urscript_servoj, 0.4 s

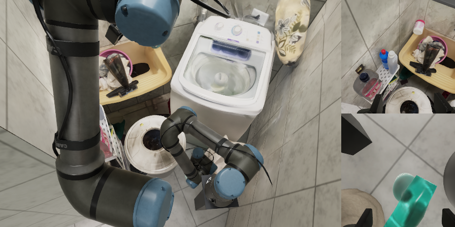R joints -51 -197 -116 40 95 -108, 240 -159 296, -11 6 -99, 54 84 -1, 88. L joints -109 -85 -41 -132 124 -69, 324 125 1521, 37 48 -79, 80 -60 1, 68. Camera -132 25 1874, 49 -3 -87, -7 -100 -1
servoj([-0.8827, -3.4403, -2.0276, 0.6977, 1.6608, -1.8840]) # right
rq_move(0) # right
servoj([-1.9046, -1.4823, -0.7219, -2.3059, 2.1667, -1.2090]) # left
rq_move(56) # left

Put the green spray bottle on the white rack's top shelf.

servoj([-0.8813, -3.4523, -2.0141, 0.7030, 1.6550, -1.8828]) # right
rq_move(1) # right
rq_move(58) # left
